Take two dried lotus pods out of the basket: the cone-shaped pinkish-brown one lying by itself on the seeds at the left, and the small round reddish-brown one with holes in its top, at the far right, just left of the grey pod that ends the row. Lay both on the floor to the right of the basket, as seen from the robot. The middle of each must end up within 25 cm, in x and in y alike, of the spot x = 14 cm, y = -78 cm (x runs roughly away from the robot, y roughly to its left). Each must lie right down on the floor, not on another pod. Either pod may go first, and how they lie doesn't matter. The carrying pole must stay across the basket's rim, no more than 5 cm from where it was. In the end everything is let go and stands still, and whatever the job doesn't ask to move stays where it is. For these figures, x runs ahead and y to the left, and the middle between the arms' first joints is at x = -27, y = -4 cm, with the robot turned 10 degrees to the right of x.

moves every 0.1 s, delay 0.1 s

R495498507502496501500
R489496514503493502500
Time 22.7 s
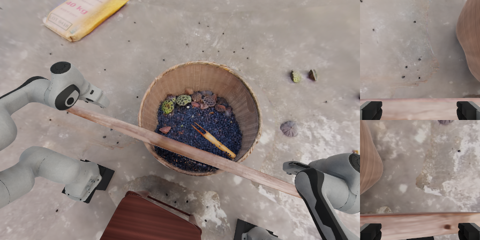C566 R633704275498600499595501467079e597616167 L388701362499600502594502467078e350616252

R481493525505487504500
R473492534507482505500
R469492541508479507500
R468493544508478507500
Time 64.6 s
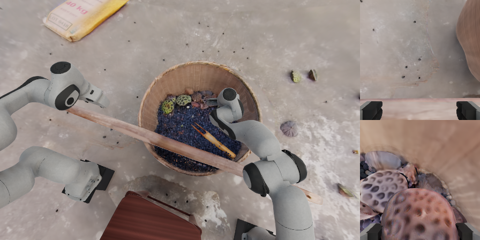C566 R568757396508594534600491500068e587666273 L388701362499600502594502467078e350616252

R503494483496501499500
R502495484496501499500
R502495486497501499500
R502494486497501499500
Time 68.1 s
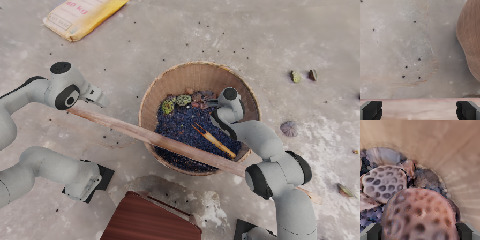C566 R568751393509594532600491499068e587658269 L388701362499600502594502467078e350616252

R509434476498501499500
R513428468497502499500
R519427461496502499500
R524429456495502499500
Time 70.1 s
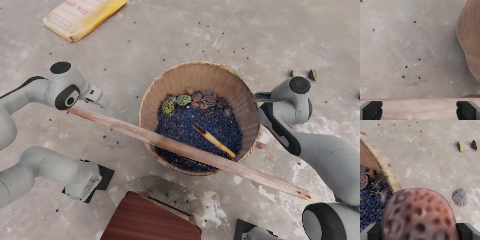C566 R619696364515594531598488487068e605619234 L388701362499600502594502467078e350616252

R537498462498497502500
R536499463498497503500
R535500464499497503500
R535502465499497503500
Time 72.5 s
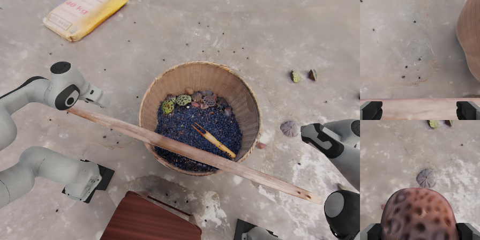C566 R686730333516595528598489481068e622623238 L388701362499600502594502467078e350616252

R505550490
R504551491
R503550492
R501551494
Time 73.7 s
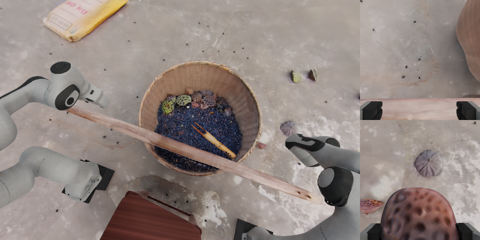C566 R690773329516595527598489481068e638644256 L388701362499600502594502467078e350616252

R498550502
R498551502
R498550502501499501500
R498550503
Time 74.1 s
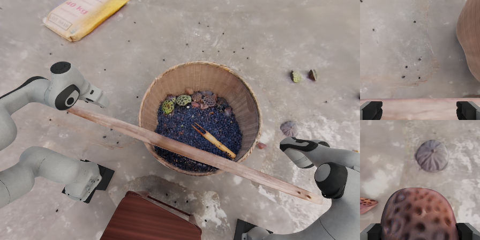C566 R690787329516595527598489481068e643655260 L388701362499600502594502467078e350616252

R499551503
R499549504
R499550504
R499551504
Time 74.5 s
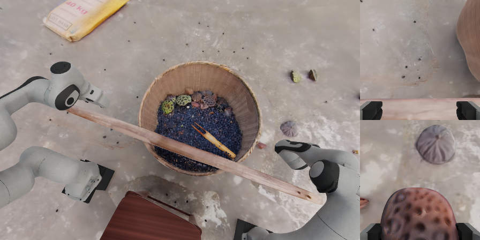C566 R690800329516595527597490480068e646665264 L388701362499600502594502467078e350616252

R499541504
R499538504
R499536505501497500500
R499532505501497500500
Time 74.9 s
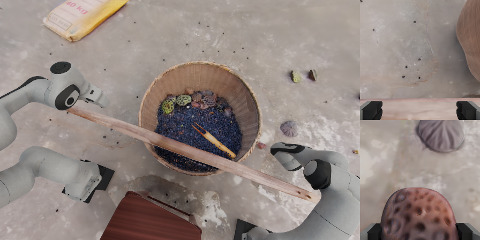C566 R690812328516595526597490479068e648675266 L388701362499600502594502467078e350616252

R499529505502497500500
R499522505502497500500
R499516505502497500500
R499510505501497500500
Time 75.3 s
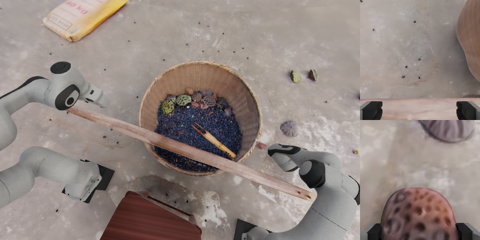C566 R690819328516595527597489479068e649682267 L388701362499600502594502467078e350616252

R498506504
R498503504
R497501503
R497501502
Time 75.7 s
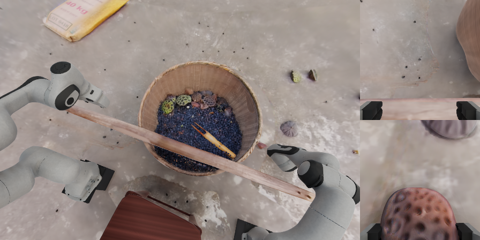C566 R690821329517595527597489479068e649685267 L388701362499600502594502467078e350616252

R497500502
R496500502501497501514
R497500502501498501511
R498500501501498501508
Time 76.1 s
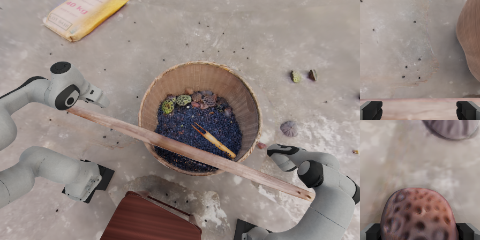C566 R690821330516595528598489481078e649685267 L388701362499600502594502467078e350616252

hold
hold
hold
R499500496
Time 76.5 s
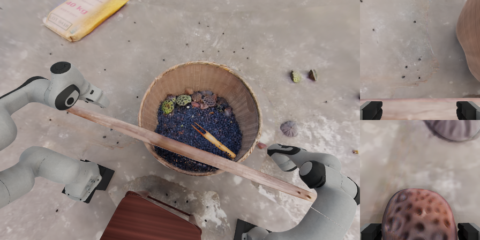C566 R690821330515595528598490482078e650685266 L388701362499600502594502467078e350616252

R497499494
R496496484
R494492475
R493478468
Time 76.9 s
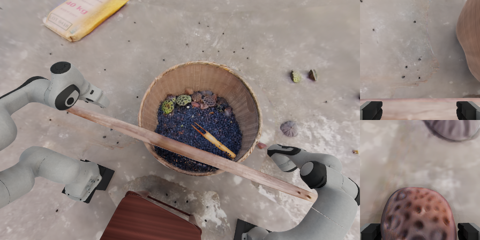C566 R690821327516594530598489481078e652683264 L388701362499600502594502467078e350616252

R492463464
R492442470
R491426476
R490417480497500502500
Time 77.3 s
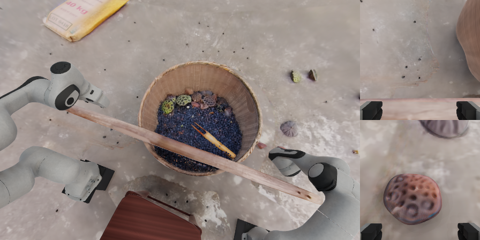C566 R691810322517594531598488481078e654673261 L388701362499600502594502467078e350616252

R488414480497500502500
R487424479496500503500
R486435477496501504500
R487452477496502504500
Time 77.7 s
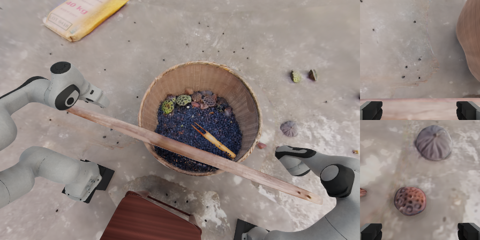C566 R690790321517593532598487484078e651658256 L388701362499600502594502467078e350616252

R489466478496503504500
R490480480496503504500
R491488483496504504500
R492493485496504504500
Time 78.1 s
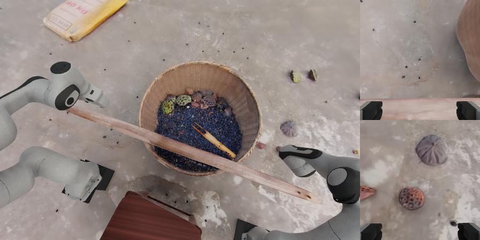C566 R689785319517593532598488484078e649651254 L388701362499600502594502467078e350616252

R493494486496504504500
R494494487497504503500
R495493488497504503500
R495493490497503502500
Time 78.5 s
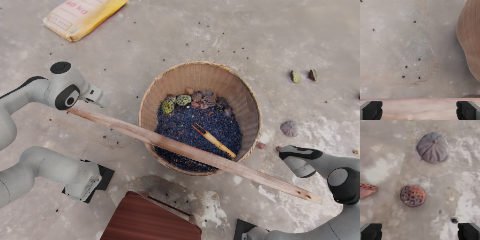C566 R688785318516594530598489483078e649649253 L388701362499600502594502467078e350616252

R496494493498503502500
R496496497
R497499500
hold
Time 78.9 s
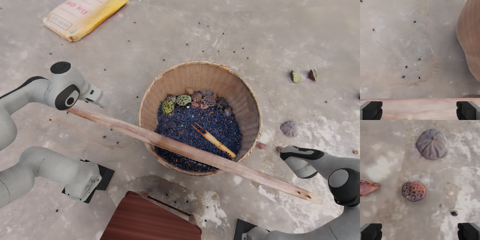C566 R687783316515595528598490481078e647647253 L388701362499600502594502467078e350616252

R501503501
R502503501
R502503501
R502503502
R501503502
R501503502
R501503502
R501503502
R502502502
R502502502
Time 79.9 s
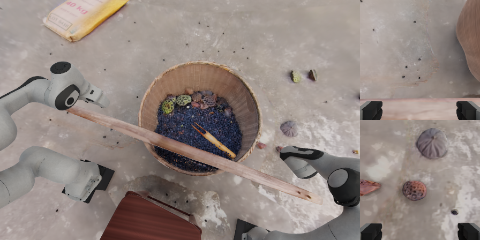C566 R687783316515595528598490481078e647647253 L388701362499600502594502467078e350616252

R502501503
R502501502
hold
hold
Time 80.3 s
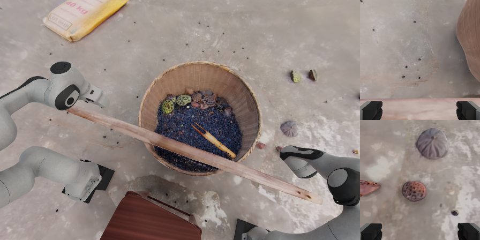C566 R687784316515595528598490481078e647647253 L388701362499600502594502467078e350616252

hold
hold
hold
hold
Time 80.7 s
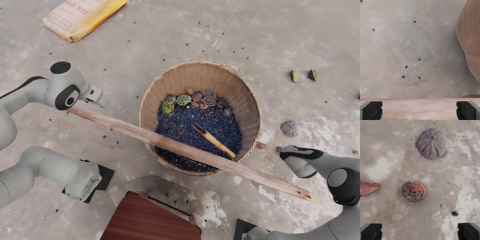C566 R687784316515595528598490481078e647647253 L388701362499600502594502467078e350616252

hold
hold
hold
hold
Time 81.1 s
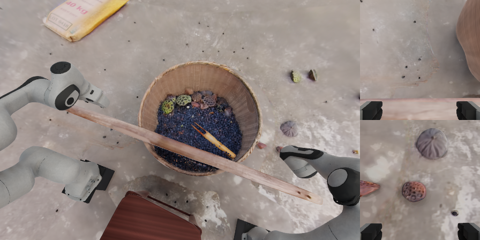C566 R688784316515595528598490481078e647647253 L388701362499600502594502467078e350616252

hold
hold
hold
hold
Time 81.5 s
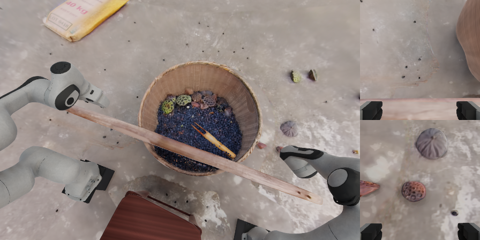C566 R688784316515595528598490481078e647647253 L388701362499600502594502467078e350616252

done
